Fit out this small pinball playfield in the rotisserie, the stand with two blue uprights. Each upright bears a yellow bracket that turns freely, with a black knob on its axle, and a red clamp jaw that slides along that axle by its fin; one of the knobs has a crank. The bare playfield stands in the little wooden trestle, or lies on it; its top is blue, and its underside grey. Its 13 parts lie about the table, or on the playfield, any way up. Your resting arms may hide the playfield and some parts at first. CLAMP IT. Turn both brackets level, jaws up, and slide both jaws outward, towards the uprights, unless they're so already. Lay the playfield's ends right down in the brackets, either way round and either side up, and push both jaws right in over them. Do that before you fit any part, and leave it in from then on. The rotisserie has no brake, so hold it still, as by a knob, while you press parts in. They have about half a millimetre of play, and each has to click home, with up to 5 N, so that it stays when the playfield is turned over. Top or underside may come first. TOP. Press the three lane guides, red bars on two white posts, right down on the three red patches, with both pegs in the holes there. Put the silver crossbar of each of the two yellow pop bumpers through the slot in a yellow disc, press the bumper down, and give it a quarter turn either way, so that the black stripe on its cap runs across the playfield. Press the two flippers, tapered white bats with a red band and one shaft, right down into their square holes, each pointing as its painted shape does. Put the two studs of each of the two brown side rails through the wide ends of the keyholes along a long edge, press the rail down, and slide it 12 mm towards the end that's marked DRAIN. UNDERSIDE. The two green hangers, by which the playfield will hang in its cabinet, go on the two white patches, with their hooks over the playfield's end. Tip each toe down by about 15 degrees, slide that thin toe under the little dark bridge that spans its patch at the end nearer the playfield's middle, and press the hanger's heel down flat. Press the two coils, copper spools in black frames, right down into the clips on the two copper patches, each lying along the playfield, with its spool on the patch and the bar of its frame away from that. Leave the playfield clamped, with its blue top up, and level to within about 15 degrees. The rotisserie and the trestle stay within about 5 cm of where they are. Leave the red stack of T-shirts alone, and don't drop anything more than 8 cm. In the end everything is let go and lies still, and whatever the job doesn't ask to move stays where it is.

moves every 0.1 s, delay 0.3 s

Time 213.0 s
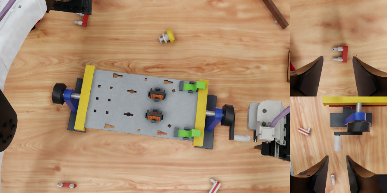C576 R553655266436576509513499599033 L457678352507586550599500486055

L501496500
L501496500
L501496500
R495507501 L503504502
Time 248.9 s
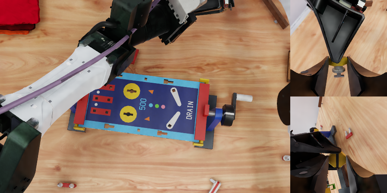C576 R522659338405531502529589534032 L524659335579535551549515414033

R501495501 L502494504
R500495501 L503494503
R501495501 L503494503
R501495501 L503494503
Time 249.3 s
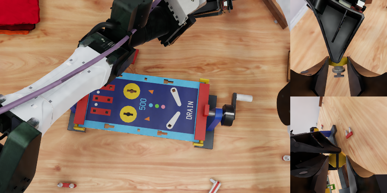C576 R522659338405531501529590533032 L524659335579535551549514414033

R501496501 L502495503
R500496500 L502496503
R500498500 L502497502
L501498502
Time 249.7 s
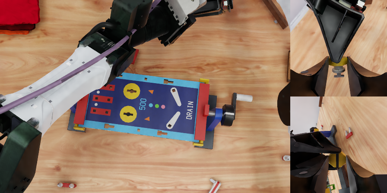C576 R522659338405531502530589534032 L524658335579534551549515414033

L501499502
hold
hold
hold
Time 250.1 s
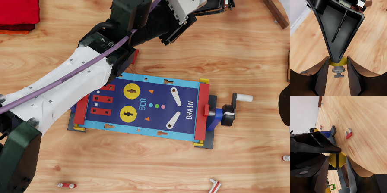C576 R523658339405532503531589535032 L525658336580533551549516414033

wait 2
L499500500500499500514
L499500500499499500514
L499500500500499500514
L498503499
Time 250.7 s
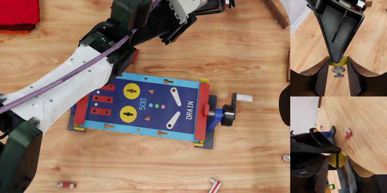C576 R523658339405532503531589534032 L525657336580532551548516414038

L497509497497499502500
L496510497496499502500
L496510497496499502500
L487506490496500502500
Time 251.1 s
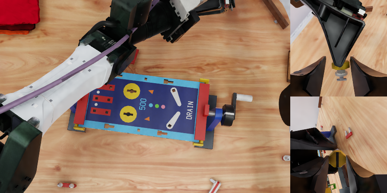C576 R523658339405532503531589533032 L526655337580529552549518415046

L479503484496500502500
L470498478497500502500
L466481477
L463461481505501500500
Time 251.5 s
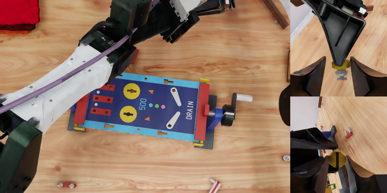C576 R523658339405532503531589533032 L523661334579534551549515414046

L462453483507502501500
L467457485508503502500
R495497493504497498490 L466465482507504505500
R490494487508495495490 L465474479506504509500
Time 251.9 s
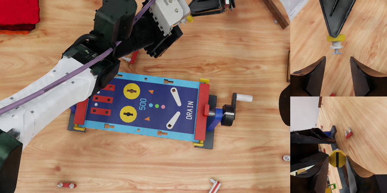C576 R523658339405532503531589533032 L512653329577534553551517416046

R485490481512492492490 L462478477505505511500
R488485485513494493490 L471484481503504509500
R489479487516493492490 L471483479504504509500
R491482487516494491490 L469486476504505510500
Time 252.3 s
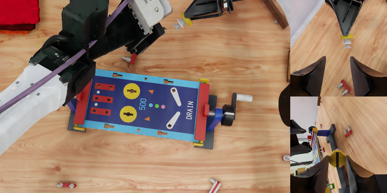C576 R520660334406534499532588536032 L503644325576535555549527417046

R492486487518494489490 L463488471504505513500
R494492489513495491490 L470489477503504510500
R492490489515494491490 L470487475504504509500
R491489490517494490490 L470491471503505510500
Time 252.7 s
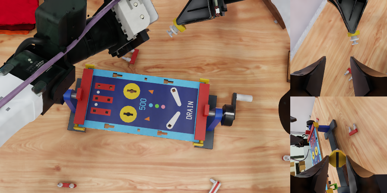C576 R517655330408539497533582547032 L496639321574538556545534417046

R491490486517494489490 L464495466502505512500
R493490490515495491490 L471495473501505510500
R491487493517494491490 L472493471503505510518
R492488494518494491490 L472497468502506511518
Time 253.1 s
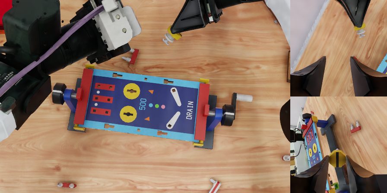C576 R513653323412547494535574557032 L486632315571541558540544420046

R492491491518494489490 L467501462502506512514
R494493492515495491490 L474501469501505510500
R492489493517495491490 L474502467501506509500
R492489494518495491490 L475505464501506510500
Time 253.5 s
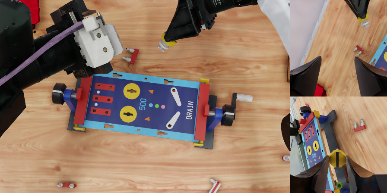C576 R509651318416554493536564568032 L477627308568544559535552422064

R491490491518494490490 L469509459500506512500
R493491496516495492490 L476508466499505510500
R492489496516495492490 L478506465500506510500
R493490496517495491490 L478512463500507511500
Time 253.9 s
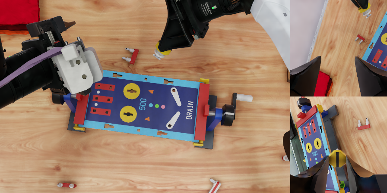C576 R505648312420560493534554577032 L469625300566546560528558424064

R493491492518494490490 L473517456499507512500
R493491495515495492490 L479514464498506509500
R492489495516495492490 L480514462499507509500
R493489496517495491490 L482519461499508511500
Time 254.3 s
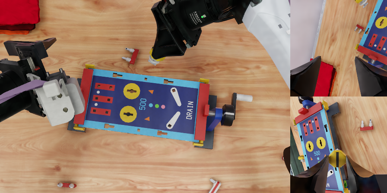C576 R502646308425566494532543584032 L462623291563549560520564426064

R493489494518495490490 L478525455498508513500
R494490496515496492490 L483521463498507510500
R493488494517495492490 L486532477498507510500
R493488494518495490490 L489547489498507511500
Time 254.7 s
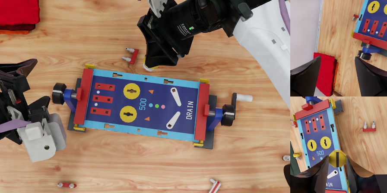C576 R498644303430571496527532591032 L456624281561552560511570429064

R493490493518495490490 L490554494497508511500
R489488492519494490490 L495552504498507509500
R490488492519494490490 L500542515501507506500
R491489494519495489490 L504541523503507503500
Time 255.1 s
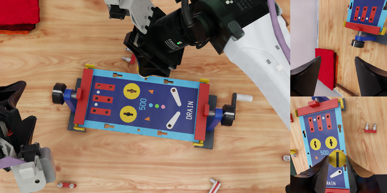C576 R495641297435576500522519596032 L451635277557559558501569428064

R496492499515497492490 L505530519502505501500
R498500502513499493490 L504530516503505501500
R501506505511500494490 L505525513504505500500
R500509506511500495490 L504525511505505500500
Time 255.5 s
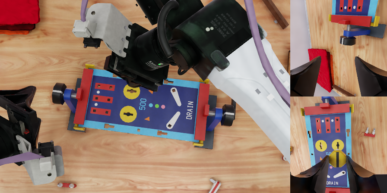C576 R490639291441580504514505599032 L450647281555563555495568427064

R497506509511500496490 L503527510502504500500
R494501509511500498490 L503523508502504500500
R495496512511501500490 L503515506502503499500
R497499513509501500490 L503509503501503499500
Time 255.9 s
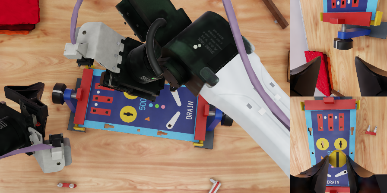C576 R491643289446584505512502599032 L450655285554563556492570429064

R498500514507502500490 L503506500500503498500
R497501513506502500490 L502506499499503498500
R497504513505502499490 L502507497499502498500
R498507512504502498490 L503507496498502498500
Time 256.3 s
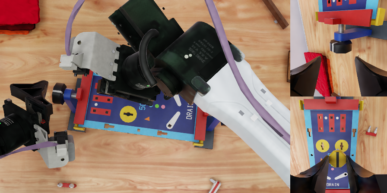C576 R490645289447584507511499599032 L450656287555561557491572431064

R498510512504502498490 L503508495498503499500
R497510512503501498490 L503507495498502499500
R497510512503501498490 L502505497
R497508512504501498490 L501504498
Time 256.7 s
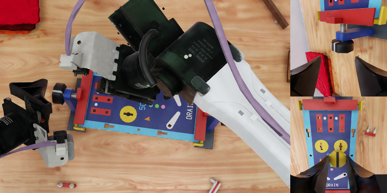C576 R490645289447584507511499599032 L451657287555561557491572431064

R497508512504502498490
R497508512503502498490
R497508512503502498490
R497507511503502499490
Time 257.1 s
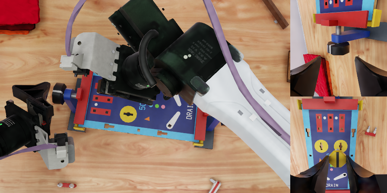C576 R490645289447585507511498599032 L451658286557561555490571431064

R497504509
R497498506
R498497503
R499497500
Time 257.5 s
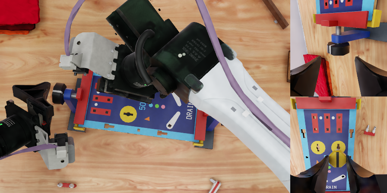C576 R490648292449585510512496599032 L451658286557561555490571431064

R500498499
R500498498
R500498498
R500498498
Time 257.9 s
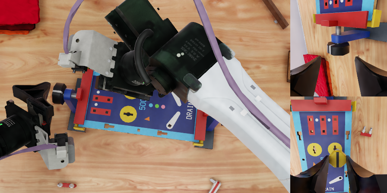C576 R489648292449585511512495599032 L451658286557561555490571431064

R500498499
R501498499
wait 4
R500500498 L504504504
R499501498499499500490 L507508508
R499502497 L510510510
R499502497 L509509509501499499500
R498503497 L509504508
R498503496 L507501508
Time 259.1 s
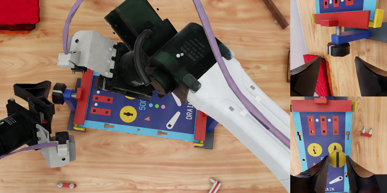C576 R489648292448585511512495599032 L452661287556562555490571430064

R497504496498499499490 L507501509
R497504496 L507503508
R498505496 L507504507
R498505497 L507503506
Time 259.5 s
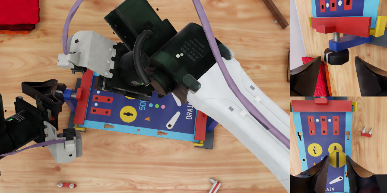C576 R489648292448585511512495599032 L454662289557561555490572431064

R499505497 L505501504
R499505497 L503500503
R499505498 L502499501
R499505498 L502499501
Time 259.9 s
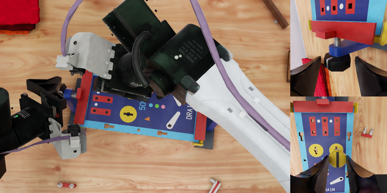C576 R489648292448585510511495599032 L455664291557561556490572431064

R499505498 L502500500
R500505498 L502500500
R500505498 L502500500
R500504499
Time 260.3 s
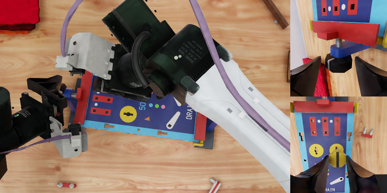C576 R488648291448585510511495599032 L455664291557560556491572431064

R500503499
hold
hold
R499498500
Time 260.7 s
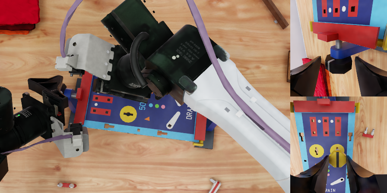C576 R489649291450586509511496599032 L456664291556560556492572431064

R499498500
R499498500
R499498500
R499498500
R499498500
R499498500
hold
L500499500500501500460
L500500500500501500460
L500499500500501500460
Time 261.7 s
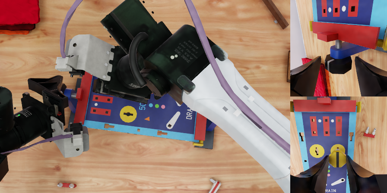C576 R489649291450586509511497599032 L456664291556561556492572431064

L501499501500501500460
L501499500500501500460
L501499500500501500460
R500501500
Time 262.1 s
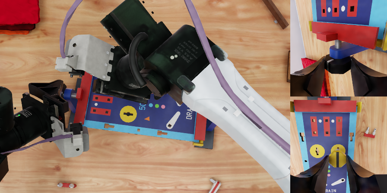C576 R488649291449586509511497599032 L456664291556561556492572431044

R500503501500499499490
R500504501
R500506501
R500509500499499498490
R500511500
R500513500498499498490
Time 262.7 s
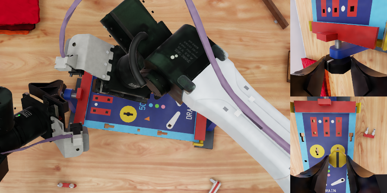C576 R488649291449586509511496599032 L456664291556561556492572431044

R500515500497499497490
R501514500498499498490
R501512501
R501508500
R501507500
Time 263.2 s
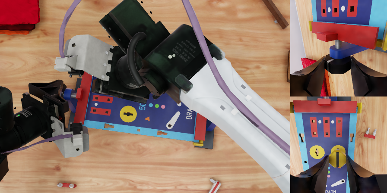C576 R488651291450586508511498599032 L456664291556561556492571431044

R502507500
R502507500
R501507500
R501507500
R502507500
R501507500
R501507500
R501506500
R501507500
R502502501
R502498501499501499490
R502493501
R502489501
R502485501499501500490
R502481501499502501490
R502481500
R501481500
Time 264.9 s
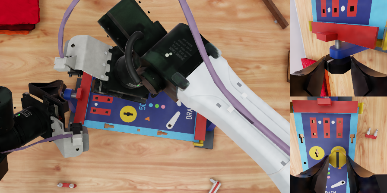C576 R488651291451587506510499599032 L456664291556561556491571430044

R501482501
R501482502
R501483502
R500482502
